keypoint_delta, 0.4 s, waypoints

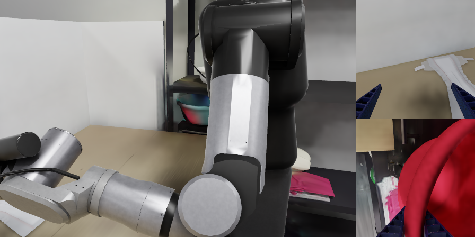R 358 385 1308, 9 84 54, 23 -55 81, 24. L -441 290 527, -84 26 47, 49 2 87, 103. Camera 520, 0 29 96, 100 0 0

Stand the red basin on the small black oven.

R507499508510484524498510484
